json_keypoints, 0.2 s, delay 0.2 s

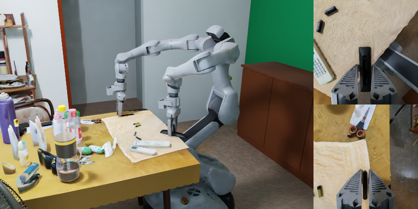R 583 -286 24, 9 0 -100, 1 -100 0, 26. L 335 118 20, 0 0 -100, -76 -65 0, 54. Camera 1009 1688 827, -32 -88 -34, -94 34 0
{"right": {"points": [572.3, -285.8, 143.5, 583.0, -262.8, 24.0, 583.7, -308.7, 24.0]}, "left": {"points": [334.9, 118.8, 139.7, 306.7, 94.6, 19.7, 362.9, 142.3, 19.6]}}

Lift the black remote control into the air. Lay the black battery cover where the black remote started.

{"right": {"points": [571.1, -285.5, 142.3, 581.1, -262.4, 22.8, 581.7, -307.6, 22.7]}, "left": {"points": [336.1, 117.9, 140.7, 308.8, 93.7, 20.6, 364.6, 141.2, 20.7]}}
